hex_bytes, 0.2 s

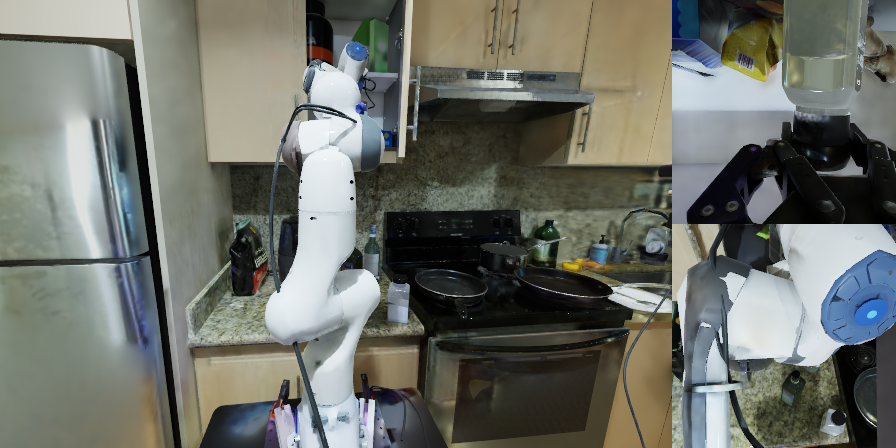R 9 -282 1204, -16 24 96, -99 0 -16, 53. Camera 540, 0 18 98, 100 0 0

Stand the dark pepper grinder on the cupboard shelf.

8297FA89A800800800DA0
